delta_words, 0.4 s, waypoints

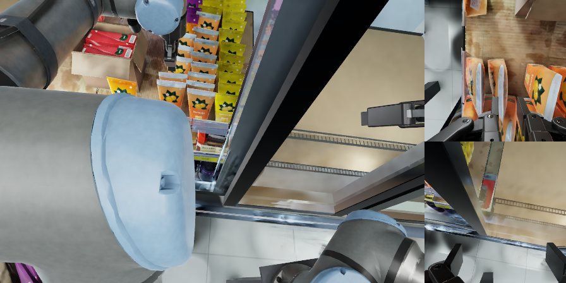R 319 332 232, -4 88 47, 99 -2 11, 87. L -52 577 540, 0 100 0, 1 0 100, 22. Camera 1007, 9 88 46, 99 -11 0

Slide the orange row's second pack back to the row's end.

L right 2 down 25 tipaway 0 open 1
